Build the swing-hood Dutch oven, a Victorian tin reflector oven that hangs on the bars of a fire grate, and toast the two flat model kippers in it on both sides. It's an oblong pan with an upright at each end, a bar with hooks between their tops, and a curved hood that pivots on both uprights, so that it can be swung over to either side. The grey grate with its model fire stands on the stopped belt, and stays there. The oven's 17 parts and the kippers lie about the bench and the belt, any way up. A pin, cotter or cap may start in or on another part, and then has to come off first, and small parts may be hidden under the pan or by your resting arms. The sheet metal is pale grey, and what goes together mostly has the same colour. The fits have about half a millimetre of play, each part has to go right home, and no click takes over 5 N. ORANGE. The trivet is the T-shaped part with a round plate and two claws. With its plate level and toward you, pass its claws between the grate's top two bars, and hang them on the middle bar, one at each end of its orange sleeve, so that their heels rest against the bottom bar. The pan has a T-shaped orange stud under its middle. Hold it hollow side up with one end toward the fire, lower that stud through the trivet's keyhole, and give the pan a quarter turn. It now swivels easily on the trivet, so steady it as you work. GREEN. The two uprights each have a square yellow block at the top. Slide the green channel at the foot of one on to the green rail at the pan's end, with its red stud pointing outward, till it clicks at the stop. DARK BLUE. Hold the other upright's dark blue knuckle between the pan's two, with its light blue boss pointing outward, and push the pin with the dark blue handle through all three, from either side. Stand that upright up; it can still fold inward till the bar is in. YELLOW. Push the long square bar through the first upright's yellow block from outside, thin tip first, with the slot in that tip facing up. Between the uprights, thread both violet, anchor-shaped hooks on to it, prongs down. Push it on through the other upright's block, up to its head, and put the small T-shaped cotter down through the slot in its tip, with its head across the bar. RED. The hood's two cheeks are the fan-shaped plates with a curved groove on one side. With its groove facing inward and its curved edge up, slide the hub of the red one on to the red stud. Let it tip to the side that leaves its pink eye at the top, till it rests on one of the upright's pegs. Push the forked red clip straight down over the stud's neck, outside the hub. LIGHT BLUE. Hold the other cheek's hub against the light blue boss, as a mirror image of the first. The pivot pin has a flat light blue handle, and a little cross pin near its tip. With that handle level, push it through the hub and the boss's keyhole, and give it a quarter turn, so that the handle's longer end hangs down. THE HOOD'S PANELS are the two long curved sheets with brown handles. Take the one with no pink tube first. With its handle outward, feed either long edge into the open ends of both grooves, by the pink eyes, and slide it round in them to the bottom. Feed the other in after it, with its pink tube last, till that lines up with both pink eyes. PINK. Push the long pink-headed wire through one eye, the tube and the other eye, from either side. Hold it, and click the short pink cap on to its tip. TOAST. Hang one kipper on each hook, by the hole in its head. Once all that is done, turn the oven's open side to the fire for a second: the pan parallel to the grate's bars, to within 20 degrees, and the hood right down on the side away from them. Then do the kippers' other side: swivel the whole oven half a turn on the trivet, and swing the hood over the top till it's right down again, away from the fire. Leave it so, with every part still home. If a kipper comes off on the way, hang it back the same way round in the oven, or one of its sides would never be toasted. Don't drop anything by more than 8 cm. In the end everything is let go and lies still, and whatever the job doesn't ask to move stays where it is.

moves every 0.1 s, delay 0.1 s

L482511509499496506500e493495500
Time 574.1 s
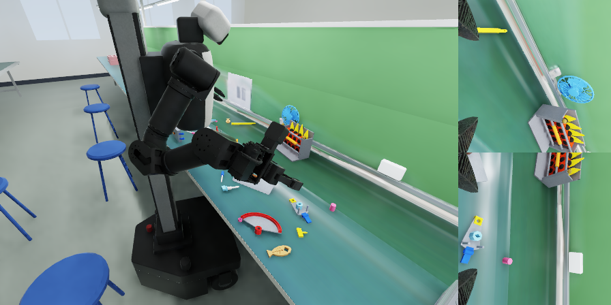C529 R551603398566557550559503419093e437584404 L497601608581557487484499401093e397583550

L432535531496486520500e476481501
L368549553493474535500e457462503
L403529537496482525500e470472502
L386511536498478526500e469464502
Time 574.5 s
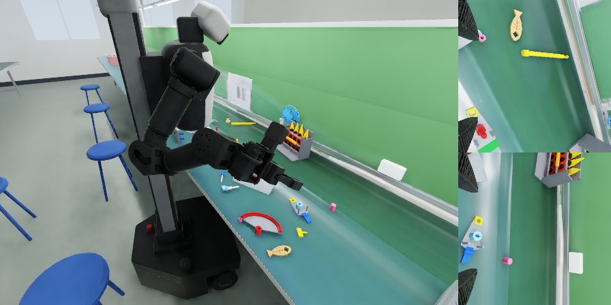C529 R551603398566557550559503419093e437584404 L466615621562579498508491401093e388575551

L346496541498469534500e462449504
L388490531500477524500e473462503
L418478520502483517500e481467503
L431478515502485514500e485472503
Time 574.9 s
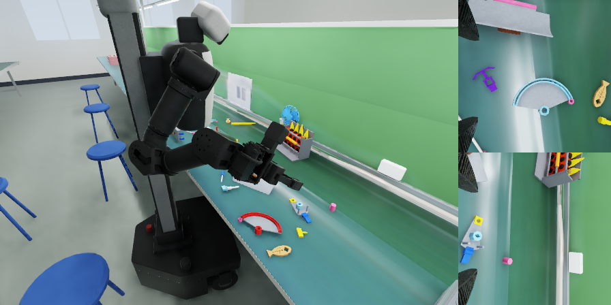C529 R551603398566557550559503419093e437584404 L420614634529595512542499409093e377561552

L457484511502491509500e491483501
L492496502
hold
hold
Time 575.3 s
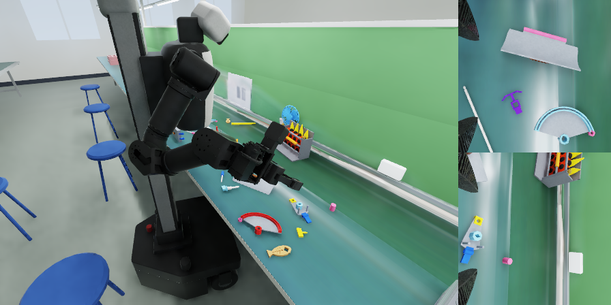C529 R551603398566557550559503419093e437584404 L406609638518597516551505414093e374554554

hold
L512496501500506500500e499496505
L543486502499521499500e498487520
L582476496497539498500e499476540
L607472476494553498500e504466555
L611475448490562498500e511461561
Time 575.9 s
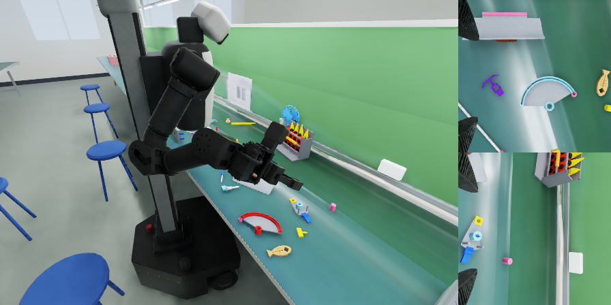C529 R551603398566557550559503419093e437584404 L429603635525597503514500401093e375548564

L597480423487563500500e519462561
L571486412485557501500e525467555
L544490419486546501500e525475543
L520494447490528501500e517485525
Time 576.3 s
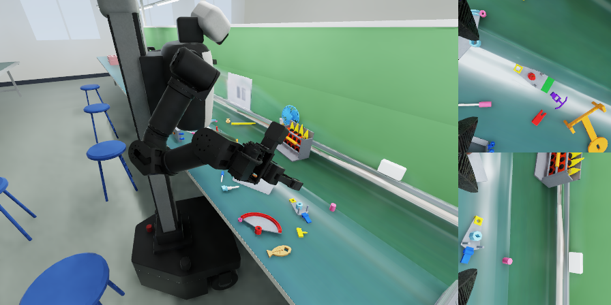C529 R551603398566557550559503419093e437584404 L465595603513593466436482425093e381535585

L506498479496511501500e507494510
L501500496
hold
hold
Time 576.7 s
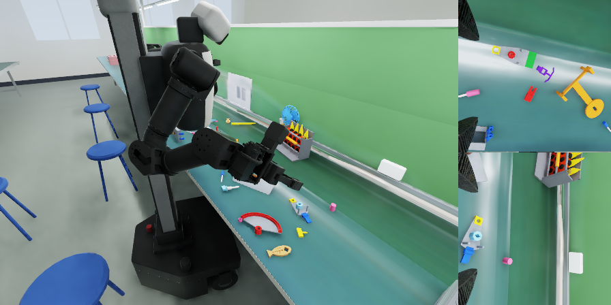C529 R551603398566557550559503419093e437584403 L468594594506591458425477438093e385531591

hold
R496500494498499500500e498497496
R487499476494497502500e491487483
R475496453489495504500e484473467
R466487434484493505500e480458456
R463473426481490505500e481445450
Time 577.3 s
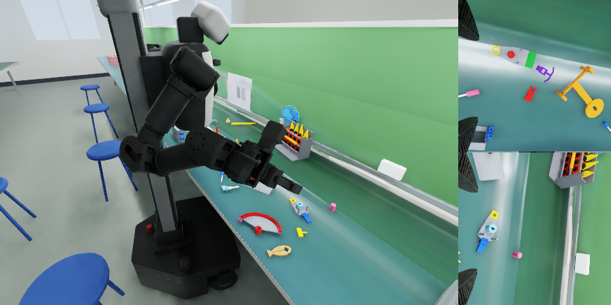C529 R545601386561563548564496423093e434576395 L468594594506591458425477438093e385531591

R468456427479486504500e487435447
R477443436479483503500e496429450
R488435451480482502500e505429456
R498435467483481501500e513435464
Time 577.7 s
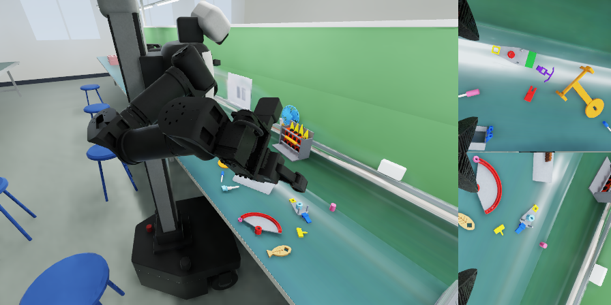C529 R534582360549578540580479443093e430552375 L468594594506591458425477438093e385531591

R505443481486482500500e517445473
R508456490490486500500e517459482
R505474496494491500500e512475490
R502490498497496500500e505490496
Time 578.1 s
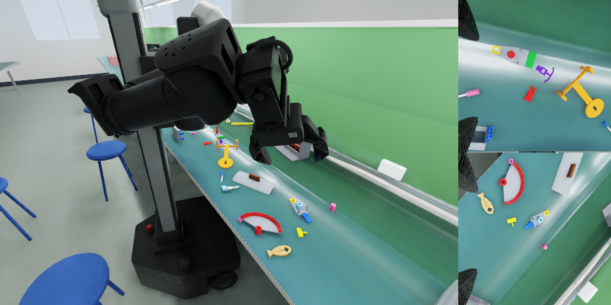C529 R536561354540584536590471468093e435532365 L468594594506591458425477438093e385531591

hold
hold
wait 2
L495501508502498502500e498495499
L481504527508493507500e496482498
